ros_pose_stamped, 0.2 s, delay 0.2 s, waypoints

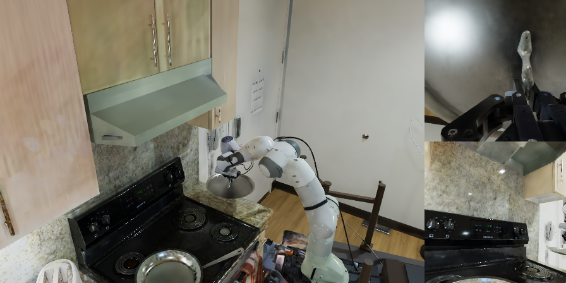R 565 -436 204, -1 -27 -96, 100 -4 0, 11. Camera 81 1318 1340, 30 -85 -43, -94 -33 0
pose: {position: {x: 0.5648, y: -0.4358, z: 0.2044}, orientation: {x: 0.716, y: 0.685, z: -0.097, w: 0.095}}
gripper: {position: 0.0111}

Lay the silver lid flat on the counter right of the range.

pose: {position: {x: 0.5741, y: -0.5053, z: 0.0838}, orientation: {x: 0.771, y: 0.624, z: -0.103, w: 0.081}}
gripper: {position: 0.0000}
